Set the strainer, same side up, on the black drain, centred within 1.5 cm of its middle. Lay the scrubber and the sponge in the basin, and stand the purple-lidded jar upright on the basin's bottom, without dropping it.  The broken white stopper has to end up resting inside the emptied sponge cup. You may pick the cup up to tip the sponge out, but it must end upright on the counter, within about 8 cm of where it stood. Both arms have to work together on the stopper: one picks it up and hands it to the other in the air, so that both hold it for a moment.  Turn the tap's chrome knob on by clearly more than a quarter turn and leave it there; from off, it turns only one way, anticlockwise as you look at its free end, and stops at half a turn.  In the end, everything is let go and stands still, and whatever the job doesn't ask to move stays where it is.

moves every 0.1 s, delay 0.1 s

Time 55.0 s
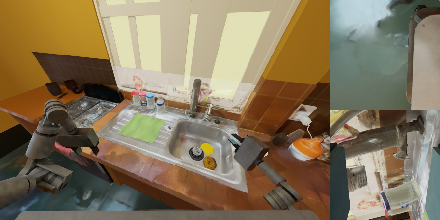C538 R597629353480514597484597483032e622634222 L401633333502600498600498496083e382607297 E500537

B501493480
B501493480
B501493480
B501493480
B501494479
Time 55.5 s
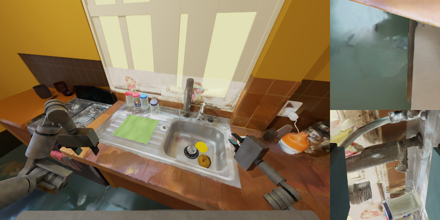C538 R598628353479514597485597483032e624633221 L402632331502600498600498497083e383606295 E500537

B501494479
B501494479
B501493480
B501493480
B501493480
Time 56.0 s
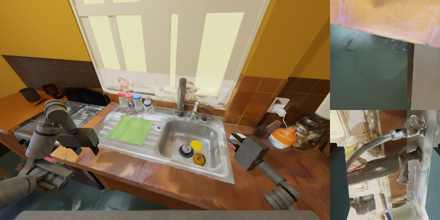C537 R597631354479514597484597483032e624635222 L401634332502600498600498497083e383609296 E500537

B501493480
B501493480
B501493479
B501494479
B501494480
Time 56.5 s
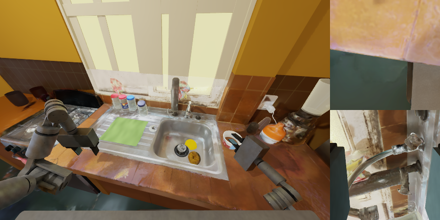C537 R598629353480514597484597483032e623634222 L402633333502600498600498496083e382608297 E500537

B501494480
B501493480
B501493480
B501493479
B502493479
